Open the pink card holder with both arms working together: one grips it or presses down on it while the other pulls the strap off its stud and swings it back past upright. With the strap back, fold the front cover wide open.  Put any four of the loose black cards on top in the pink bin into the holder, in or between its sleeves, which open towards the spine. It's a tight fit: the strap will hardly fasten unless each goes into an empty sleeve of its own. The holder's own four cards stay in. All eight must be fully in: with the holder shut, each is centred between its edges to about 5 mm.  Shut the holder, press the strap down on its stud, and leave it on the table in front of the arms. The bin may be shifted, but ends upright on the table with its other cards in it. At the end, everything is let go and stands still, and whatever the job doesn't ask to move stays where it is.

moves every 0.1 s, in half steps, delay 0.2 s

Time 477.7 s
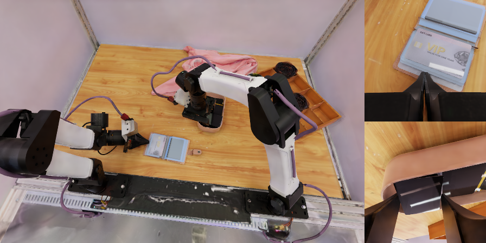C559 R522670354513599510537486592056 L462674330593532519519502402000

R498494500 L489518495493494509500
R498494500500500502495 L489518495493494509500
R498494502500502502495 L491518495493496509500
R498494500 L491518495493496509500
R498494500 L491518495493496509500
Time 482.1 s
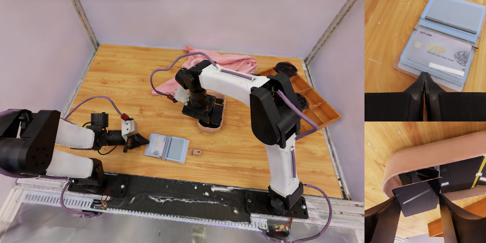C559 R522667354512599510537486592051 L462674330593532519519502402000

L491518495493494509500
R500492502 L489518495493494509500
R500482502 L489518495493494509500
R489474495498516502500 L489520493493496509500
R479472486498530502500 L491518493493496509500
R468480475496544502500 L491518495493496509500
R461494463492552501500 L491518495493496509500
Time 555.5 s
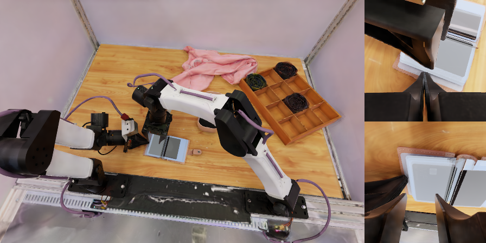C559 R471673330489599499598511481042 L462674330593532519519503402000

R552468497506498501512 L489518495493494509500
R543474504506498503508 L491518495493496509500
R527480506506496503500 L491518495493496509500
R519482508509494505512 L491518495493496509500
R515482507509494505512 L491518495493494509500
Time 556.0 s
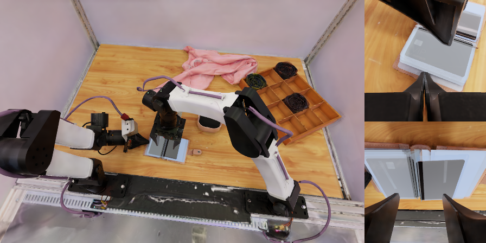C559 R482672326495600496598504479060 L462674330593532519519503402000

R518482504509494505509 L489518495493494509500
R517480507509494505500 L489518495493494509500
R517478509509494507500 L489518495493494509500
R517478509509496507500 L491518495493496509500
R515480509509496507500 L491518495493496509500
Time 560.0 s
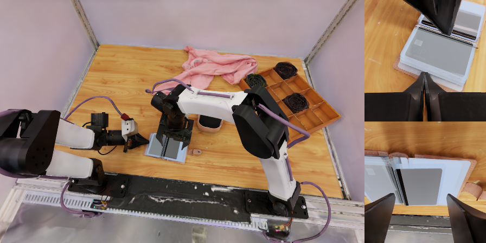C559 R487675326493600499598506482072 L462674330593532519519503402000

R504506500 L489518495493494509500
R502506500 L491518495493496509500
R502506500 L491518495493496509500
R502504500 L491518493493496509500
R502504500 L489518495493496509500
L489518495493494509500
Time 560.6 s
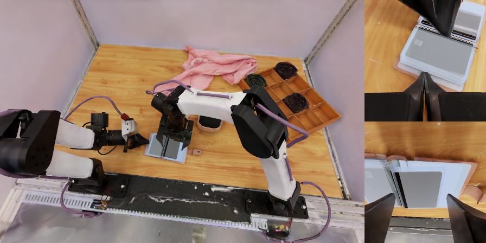C559 R487676326493600499598506482072 L462674330593532519519503402000

L491518495493496509500
L491518495493496509500
L491518495493494509500
R502500500 L489518495493494509500
L489518495493494509500
R504502500 L489518495493494509500
L491518495493496509500
L491518495493496509500
L491518495493496509500
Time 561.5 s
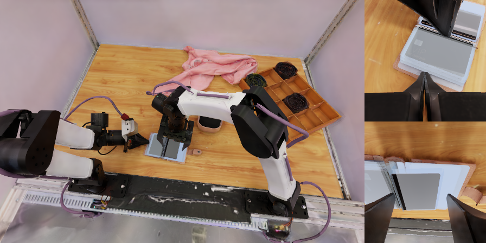C559 R487676326494600499598506482072 L462674330593532519519503402000

L491518495493494509500
L489518495493494509500
L489518495493494509500
L489518495493494509500
L491518495493496509500
L491518495493496509500
R502500500500500498494 L491518495493496509500
R502500500500500498494 L491518495493494509500
R500500500500500498495 L489518495493494509500
L489518495493494509500
L489518495493494509500
L491518495493496509500
R496498500500500500494 L491518495493496509500
R498500500500500500494 L491518495493496509500
R498498502500500500495 L489518495493494509500
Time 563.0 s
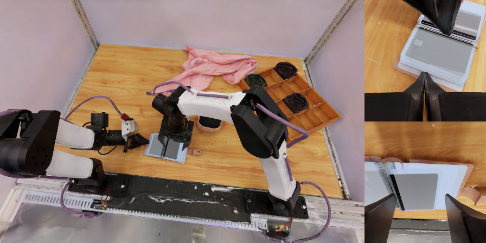C559 R488676326495600499598505482066 L462674330593532519519503402000

R498498502 L489518495493494509500
L491518495493496509500
L491518493493496509500
R496498502500500502494 L491518495493494509500
R496498502500500502494 L491518495493494509500
R498498502500500502495 L489518495493494509500
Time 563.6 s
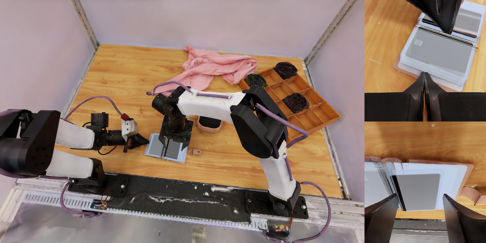C559 R488676326495600499598505482060 L462674330593532519519503402000

R496498500 L489518495493494509500
L489518493493494509500
L491518495493496509500
R496498502500500502494 L491518495493496509500
R496498500500500502494 L491518495493496509500
R496498500500500502494 L489518495493494509500
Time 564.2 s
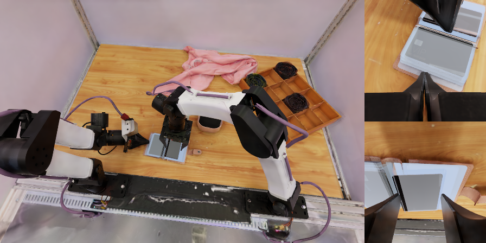C559 R488676326495600499598505482056 L462674330593532519519503402000

R496498500500500502505 L489518495493494509500
L491518493493496509500
L491518495493496509500
L491518495493496509500
L491518495493494509500
L489518495493494509500
L489518495493494509500
L489518495493494509500
L491518495493496509500
L491518495493496509500
L491518495493496509500
L491518495493496509500
L489518495493494509500
L489518495493494509500
L491518495493496509500
L491518495493496509500
L491518495493496509500
L489518495493494509500
L489518495493494509500
L491518495493496509500
L491518493493496509500
R500494500499500484500 L491518495493496509500
R502490500495500470500 L491518495493496509500
R504488502494500456500 L491518495493496509500
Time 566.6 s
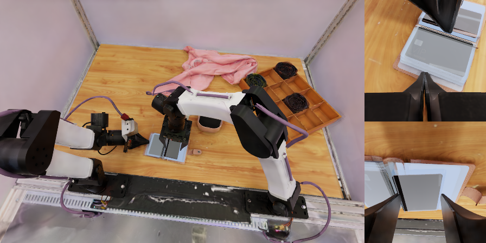C559 R487676326495600499598505482055 L462674330593532519519503402000

R512490501493500446500 L489518493493494509500
R514490499496502452500 L489518495493494509500
R516492499498502460500 L491518493493496509500
R518494496499502466500 L491518493493496507500
R518494498499502468500 L491518493493496507500
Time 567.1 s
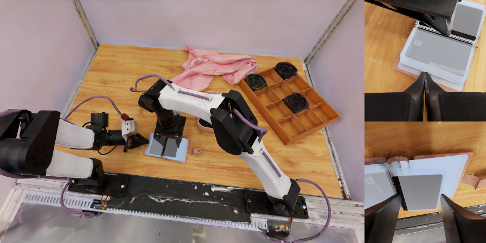C559 R486674327518598492597481484055 L462674330593532519519503402000

R520496496501502472500 L491518493493496507500
R522498496502502480500 L491518493493496507500
R522498496503502486500 L491518493493496507500
R518500498503502488500 L491518493493496507500
R518500498503502488500 L491518493493496507500
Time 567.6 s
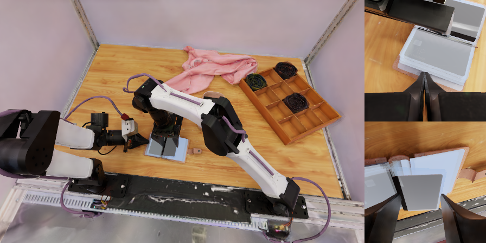C559 R485673327526596491595473484055 L462674330593532519519503402000

R518500498503502488500 L491518493493496507500
R518500498503502488500 L491518493493496507500
R518502498503502490500 L491518493493496507500
R516502499501502490500 L491518493493496507500
R514502499499502492500 L491518493493496507500
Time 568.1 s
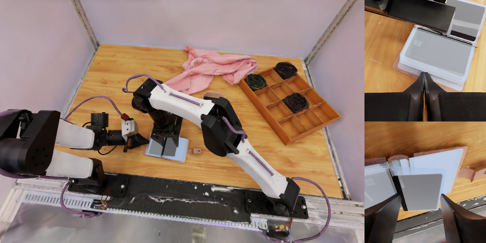C559 R486673327528596493594471483055 L462674330593532519519503402000

R514502499499502492500 L491518493493496507500
R510504499 L491518493493496507500
R506502499 L491518493493496507500
L491518493493496507500
L491518493493496507500
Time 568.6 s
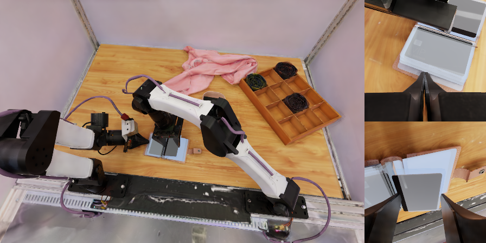C559 R487673327532595493593467483055 L462674330593532519519503402000

L491518493493496507500
L491518493493496507500
L491518493493496507500
L491518493493496507500
L491518493493496507500
L491518493493496507500
L491518493493496507500
L491518493493496507500
L491518493493496507500
L491518493493496507500
R488498501501498514514 L491518493493496507500
R482496504504496526507 L491518493493496507500
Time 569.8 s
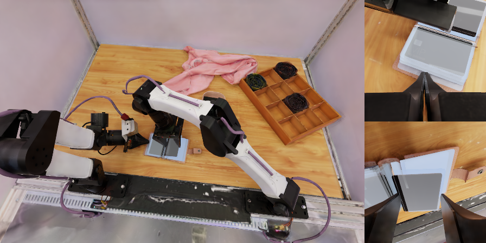C559 R488673327532594493593467483055 L462674330593532519519503402000

R468492505506496540515 L491518493493496507500
R447476511509494555507 L491518493493496507500
R435460514510494561515 L491518493493496507500
R423450519512494569510 L491518493493496507500
R419442517513494573496 L491518493493496507500
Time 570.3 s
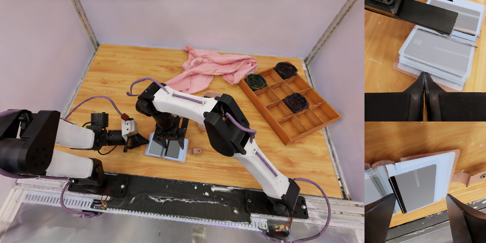C559 R489675326525597494595475482073 L462674330593532519519503402000

R421438517515492575493 L491518493491496507500
R431446514512492563478 L491518493493496507500
R435456514509490555484 L491518493493496507500
R433474514508490543471 L491518493493496507500
R437488510505490534482 L491518493493496507500
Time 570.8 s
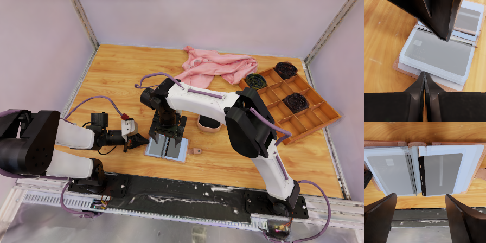C559 R479668328494600501598506479056 L462674330593532519519503402000

R444498507504490522476 L491518493493496507500
R448510505501490512488 L491518493493496507500
R454516504501490508490 L491518493493496507500
R464520499498490504500 L491518493493496507500
R477518488496490500500 L491518493493496507500
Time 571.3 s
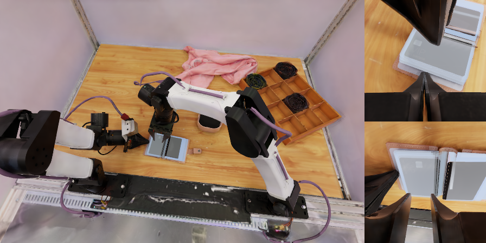C559 R472669332485599503597516479028 L462674330593532519519503402000

R481510490498492500500 L491518493493496507500
R489486489498492496504 L491518493493496507500
R503468486497492490500 L491518493493496507500
R513462487497492488511 L491518493493496507500
R525472484497494488508 L491518493493496507500
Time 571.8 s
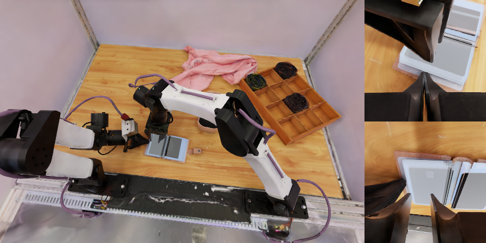C559 R469671332487599502597513480029 L462674330593532519519503402000

R532488481495494488506 L491518493493496507500
R528496481495494490500 L491518493493496507500
R523492486497494494508 L491518493493496507500
R521490488498492496508 L491518493493496507500
R523488490498492496506 L491518493493496507500
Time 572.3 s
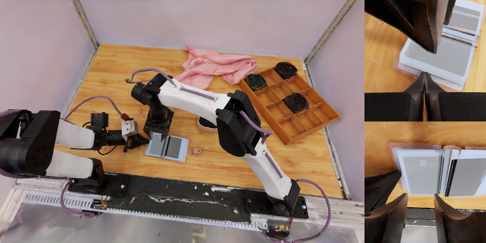C559 R472668331493600500598506480039 L462674330593532519519503402000

R525486490498494496500 L491518493493496507500
R525484490500492496500 L491518493493496507500
R519484490500492498500 L491518493493496507500
R515482491500492500500 L491518493493496507500
R511482493500492502500 L491518493493496507500
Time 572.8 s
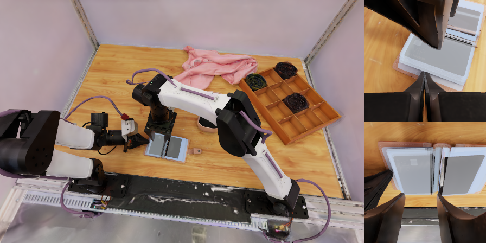C559 R475668330498600499598502480045 L462674330593532519519503402000

R507480493500492504500 L491518493491496507500
R507480493502492504500 L491518493493496507500
R507480493502492504500 L491518493493496507500
R504480496503492506500 L491518493493496507500
R498480502503494506500 L491518493493496507500
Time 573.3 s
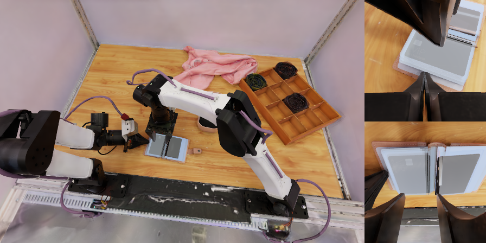C559 R477668329499600498598500480045 L462674330593532519519503402000

R494488503503496506500 L491518493493496507500
R494498501 L491518493493496507500
R496504500 L491518493493496507500
R498504500 L491518493493496507500
R498504500 L491518493493496507500
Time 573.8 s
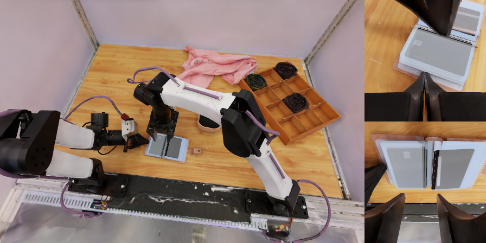C559 R477665328497600499599502483045 L462674330593532519519503402000

R498504498 L491518493493496507500
R496504498 L491518493493496507500
R498504500 L491518493493496507500
L491518493493496507500
L491518493493496507500
L491518493493496507500
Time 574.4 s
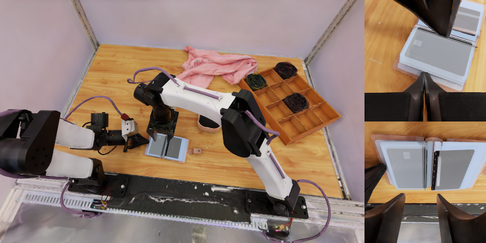C559 R477665329497600499599503483045 L462674330593532519519503402000

L491518493493496507500
R510510497500500502515 L491518493491496507500
R520520496500500504515 L491518493493496507500
R528524495501500506525 L491518493491496507500
R522512504503500512515 L491518493493496507500
R511502513507500515511 L491518493493496507500
R499494514507498513500 L491518493493496507500
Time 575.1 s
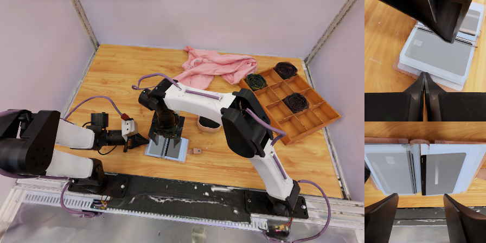C559 R482671326499600497599501483073 L462674330593532519519503402000

R497496512505498512515 L491518493493496507500
R499500508505498510515 L491518493493496507500
R509506505503498508511 L491518493493496507500
R512504505503498508500 L491518493493496507500
R507500507505498508500 L491518493493496507500
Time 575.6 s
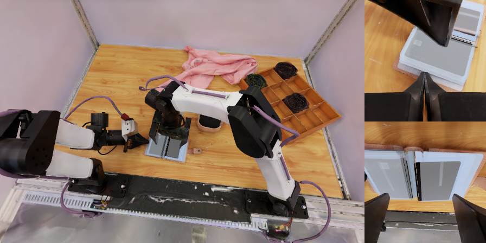C559 R484673327494600499598505483088 L462674330593532519519503402000

R503496508505498508500 L491518493493496507500
R497492508505498506500 L491518493493496507500
R497490506503498506500 L491518493493496507500
R497490506 L491518493493496507500
R499490506 L491518493493496507500
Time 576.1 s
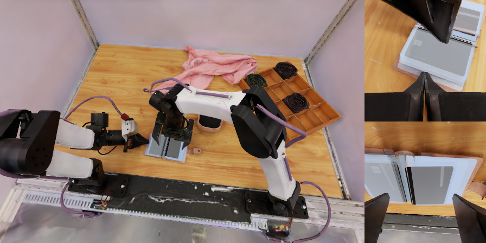C559 R485674327492600499598508483088 L462674330593532519519503402000

R501492506 L491518493493496507500
R500494502 L491518493491496507500
L491518493493496507500
L491518493491496507500
R502504498 L491518493493496507500
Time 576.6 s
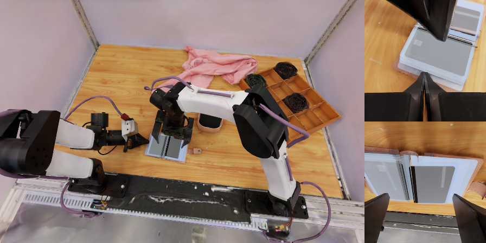C559 R485672328490599500598510484088 L462674330593532519519503402000

L491518493491496507500
L491518493493496507500
L491518493493496507500
L491518493493496507500
R498504500 L491518493493496507500
R498508500 L491518493491496507500
R498512500 L491518493493496507500
R500516500 L491518493493496507500
R500518498 L491518493493496507500
R500520498 L491518493493496507500
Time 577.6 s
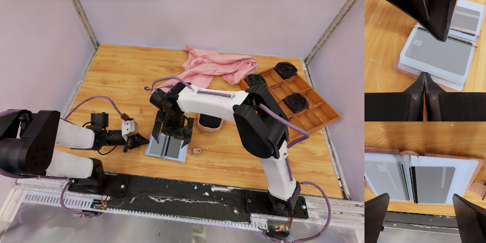C559 R485673328490599500598510484088 L462674330593532519519503402000

R498518498 L491518493491496507500
R500516498 L491518493493496507500
R500514498 L491518493493496507500
R502514498 L491518493493496507500
R502514498 L491518493493496507500
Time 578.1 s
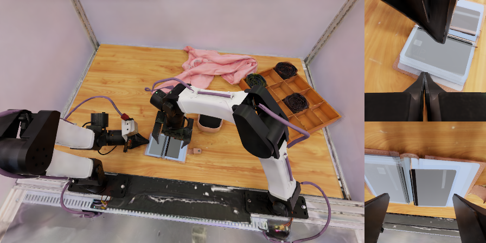C559 R484674328489599501598511484088 L462674330593532519519503402000

R502514498 L491518493493496507500
R502514498 L491518493491496507500
R502514498 L491518493493496507500
R502512498 L491518493493496507500
R504512498 L491518493493496507500
R502508500 L491518493493496507500
L491518493493496507500
L491518493491496507500
L491518493491496507500
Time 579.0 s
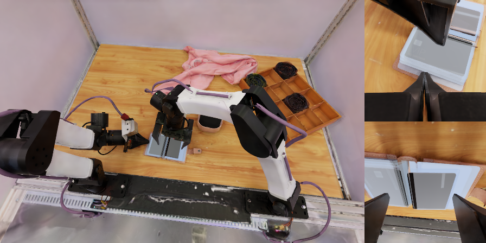C559 R485675328490600500598510484088 L462674330593532519519503402000

L491518493493496507500
L491518493493496507500
R500498500500500500492 L491518493493496507500
R500498500500500500492 L491518493493496507500
R500498500500500500494 L491518493493496507500
L491518493491496507500
L491518493491496507500
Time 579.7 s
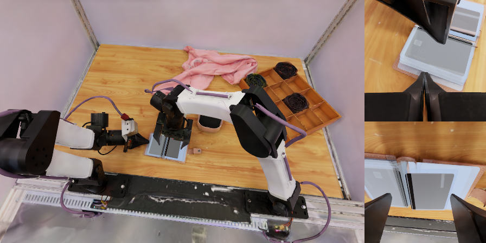C559 R485675328490600500598510484081 L462674330593532519519503402000

L491518493493496507500
R500498500500500500491 L491518493493496507500
R500498500500500500491 L491518493493496507500
R500498500500500500494 L491518493491496507500
L491518493493496507500
L491518493493496507500
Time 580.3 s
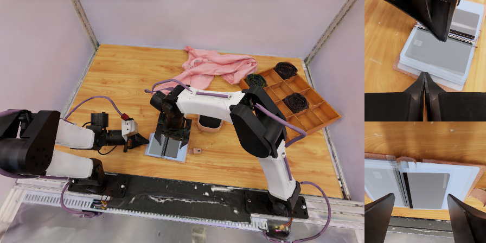C559 R485675328490600500598510484073 L462674330593532519519503402000

L491518493493496507500
R500498500500500500492 L491518493493496507500
R500498500500500500492 L491518493491496507500
R498498500500500502493 L491518493491496507500
R494498503 L491518493493496507500
R494498503 L491518493493496507500
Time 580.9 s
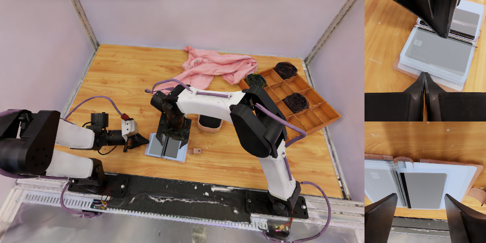C559 R485675328491600499598509483066 L462674330593532519519503402000

R494498503 L491518493493496507500
R494498503502500504491 L491518493493496507500
R494498503502500504491 L491518493493496507500
R492498503502500504494 L491518493491496507500
R488498505503500506500 L491518493491496507500
R488498505505500506500 L491518493493496507500
R488498505503500506500 L491518493493496507500
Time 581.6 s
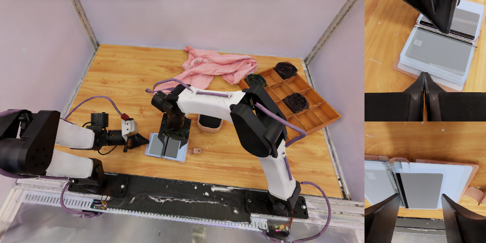C559 R486676327492600499598507483057 L462674330593532519519503402000

R488498505 L491518493493496507500
R488496505 L491518493491496507500
R488496505 L491518493493496507500
R488496505 L491518493493496507500
R488496505 L491518493493496507500
R490496505 L491518493493496507500
R490496505 L491518493493496507500
R490496505 L491518493493496507500
R490496505 L491518493493496507500
R490496505 L491518493491496507500
R486486503 L491518493493496507500
R484476501 L491518493491496507500
R482466502503500506500 L491518493493496507500
R478456502505500510500 L491518493493496507500
R474444504505500512500 L491518493491496507500
R470434505505500516500 L491518493493496507500
R462428505506500520500 L491518493493496507500
R456428506506500522500 L491518493493496507500
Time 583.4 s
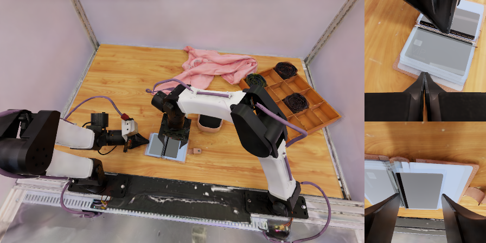C559 R486674327491600499598508483057 L462674330593532519519503402000

R454440506504500520500 L491518493491496507500
R456454506503500516500 L491518493491496507500
R462468505503502512500 L491518493493496507500
R462474505503502512500 L491518493493496507500
R460478506503502514500 L491518493491496507500
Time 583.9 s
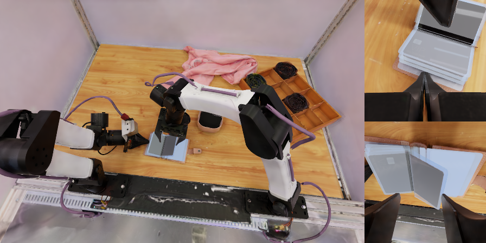C559 R483667328484599500597515484058 L462674330593532519519503402000

R458480506503502514500 L491518493493496507500
R460482506503502512500 L491518493493496507500
R460482506503502512500 L491518493493496507500
R462482505503502512500 L491518493491496507500
R464486505505502510500 L491518493491496507500
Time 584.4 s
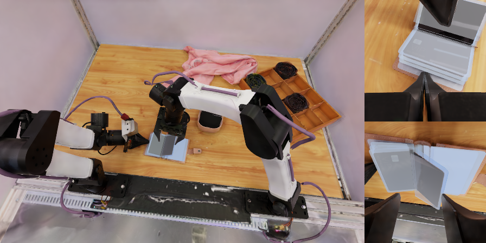C559 R482666328483599500597517484058 L462674330593532519519503402000

R468490505505502510500 L491518493493496507500
R468490505505502510500 L491518493493496507500
R468490505503502510500 L491518493491496507500
R468490505503502510500 L491518493493496507500
R466482505505502512500 L491518493493496507500
R466476505505502514500 L491518493491496507500
R454476506505502514491 L491518493491496507500
R443478509505502512491 L491518493493496507500
R435492510503502512483 L491518493493496507500
